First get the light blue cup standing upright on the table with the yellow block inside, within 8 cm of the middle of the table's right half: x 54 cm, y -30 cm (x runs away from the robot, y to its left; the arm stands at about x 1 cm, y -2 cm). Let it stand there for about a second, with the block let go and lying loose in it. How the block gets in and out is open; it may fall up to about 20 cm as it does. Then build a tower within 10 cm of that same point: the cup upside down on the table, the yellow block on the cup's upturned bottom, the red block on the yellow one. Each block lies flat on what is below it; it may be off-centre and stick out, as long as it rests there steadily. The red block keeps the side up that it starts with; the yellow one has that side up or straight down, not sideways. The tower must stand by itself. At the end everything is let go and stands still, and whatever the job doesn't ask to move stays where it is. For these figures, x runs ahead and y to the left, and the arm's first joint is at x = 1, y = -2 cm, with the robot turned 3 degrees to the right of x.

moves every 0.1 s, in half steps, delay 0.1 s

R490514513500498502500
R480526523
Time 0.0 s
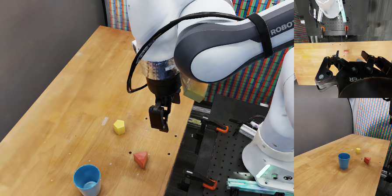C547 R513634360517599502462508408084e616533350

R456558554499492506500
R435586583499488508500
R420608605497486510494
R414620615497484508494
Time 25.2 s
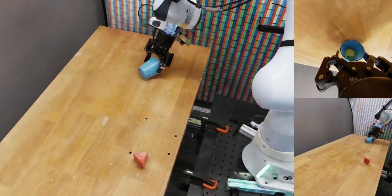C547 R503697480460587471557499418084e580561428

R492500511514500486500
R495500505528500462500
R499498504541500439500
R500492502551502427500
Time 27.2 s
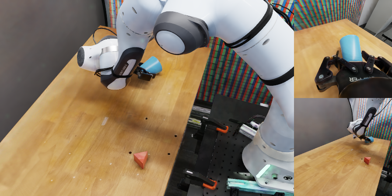C547 R503698480570556544556496417084e523578394

R494486515510498501500
R494488511508498501500
R497492506506498501500
R498496502
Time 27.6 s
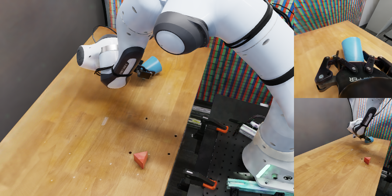C547 R502697482569555547556499417084e523578393

hold
hold
hold
R504502499
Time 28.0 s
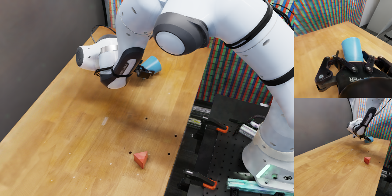C547 R502696482569554548557500418084e523578393

R504502499
R504502499
hold
hold
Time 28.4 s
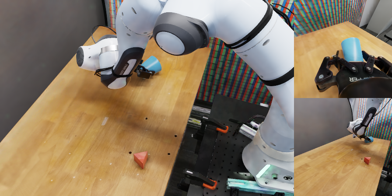C547 R502697482569554547556500417084e523578393

hold
hold
hold
R498500500500500500460
R498500500500500500460
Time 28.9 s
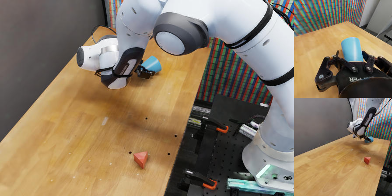C547 R502697482569554547557500418081e523578393

R498500500500500500460
R500500500500500500460
R503490492493500509460
R504480486487500518460
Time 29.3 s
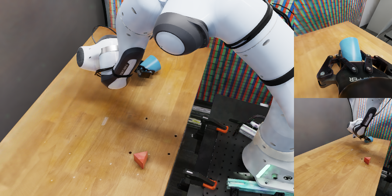C547 R502697482569555548557500418070e524577393

R502476484477500533460
R504472484468502542490
R507472483460504549490
R505474481456502550490
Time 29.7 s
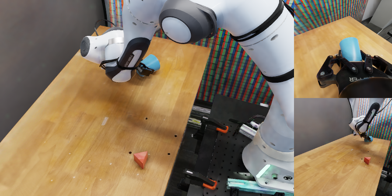C547 R501695482558569543557502418070e529569395

R503478478456502552490
R502480476458500552490
R500482476458500552490
R499480478458498550490
